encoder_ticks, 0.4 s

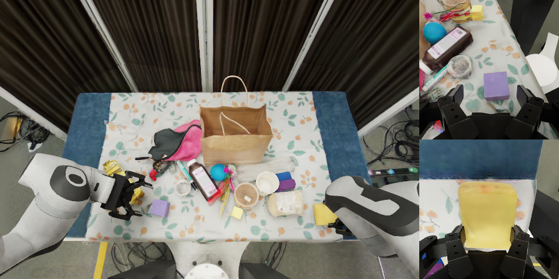R joints -3 -2 -27 -164 19 154 -6, 290 -398 62, -1 20 -98, -100 -6 0, 56. L joints -12 -10 23 -163 -45 130 107, 307 195 115, -9 -62 -78, -97 24 -8, 75. Camera 206 -37 874, 38 4 -92, 4 -100 -3
2013,2020,1741,185,2267,3798,1976,56,1917,1939,2306,199,1539,3528,3271,75

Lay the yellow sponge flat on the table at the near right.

2024,2073,1740,203,2364,3816,1901,35,1924,1986,2319,209,1513,3519,3277,75
